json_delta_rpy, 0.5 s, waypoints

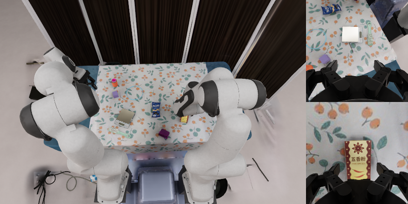R 410 -207 30, 0 0 -100, -26 -97 0, 85. L 425 393 239, -15 -40 -91, -93 36 0, 85. Camera -185 10 1137, 53 1 -85, 1 -100 0

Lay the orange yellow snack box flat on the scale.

{"right": {"position": {"x": 0.0, "y": -0.2, "z": -0.1}, "grip": 0.62}, "left": {"position": {"x": 0.1, "y": -0.1, "z": 0.0}}}
